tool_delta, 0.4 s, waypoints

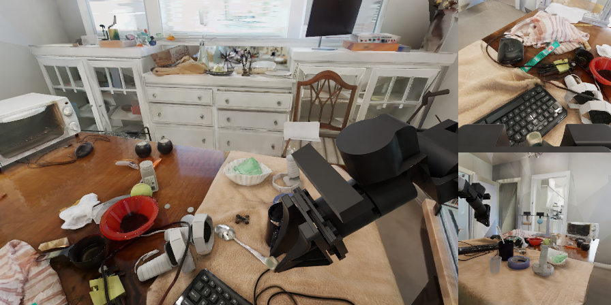R 76 314 205, -83 54 -17, -27 -12 96, 16. Camera 489, 0 51 86, 100 0 0

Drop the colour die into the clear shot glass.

R438523403491476518484
